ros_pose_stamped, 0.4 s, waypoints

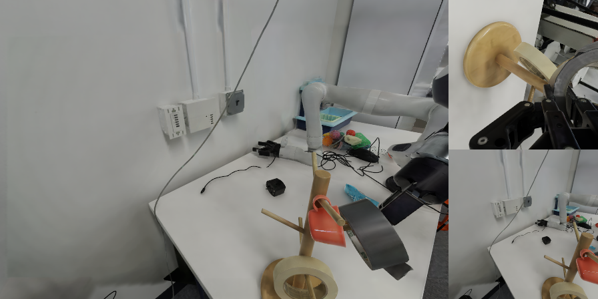R 464 122 207, 26 75 -60, -17 65 74, 16. Camera 442 468 517, 71 -54 -45, -63 -77 -6
pose: {position: {x: 0.4637, y: 0.1219, z: 0.2065}, orientation: {x: -0.022, y: 0.894, z: 0.418, w: 0.157}}
gripper: {position: 0.0161}

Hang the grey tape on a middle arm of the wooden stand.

pose: {position: {x: 0.4815, y: 0.1351, z: 0.1888}, orientation: {x: -0.016, y: 0.899, z: 0.408, w: 0.160}}
gripper: {position: 0.0000}
